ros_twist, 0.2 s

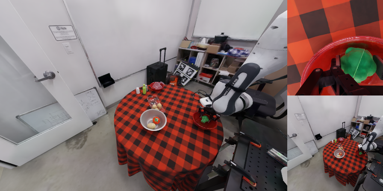R 377 -191 25, 0 0 -100, -100 2 0, 55. Camera 364 440 643, 59 -51 -63, -68 -73 -5

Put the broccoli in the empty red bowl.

twist: {linear: {x: 0.000, y: 0.000, z: 0.000}, angular: {x: 0.00, y: 0.00, z: 0.00}}
gripper: {position: 0.020}
